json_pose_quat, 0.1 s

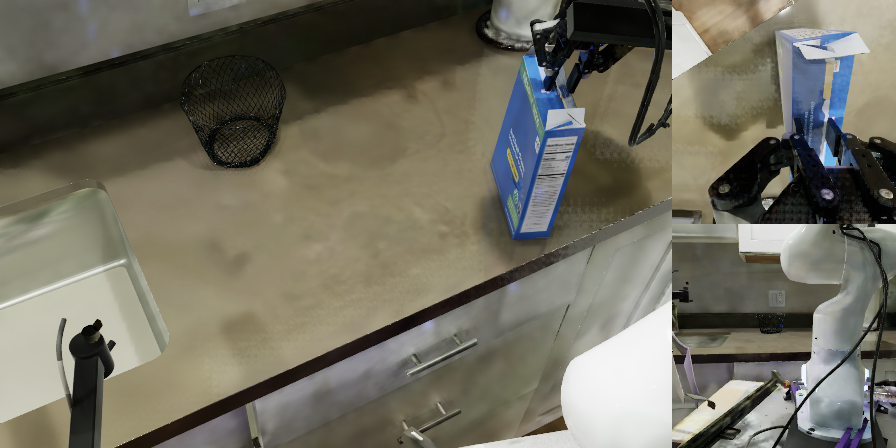R 496 -82 233, 13 7 -99, 19 98 9, 28. Camera -243 352 824, 66 -11 -74, -16 -99 0
{"arm": {"position": [0.496, -0.082, 0.233], "rotation": [0.060, 0.096, 0.993, 0.040], "gripper": 0.028}}

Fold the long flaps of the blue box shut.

{"arm": {"position": [0.495, -0.079, 0.226], "rotation": [0.057, 0.097, 0.993, 0.043]}}
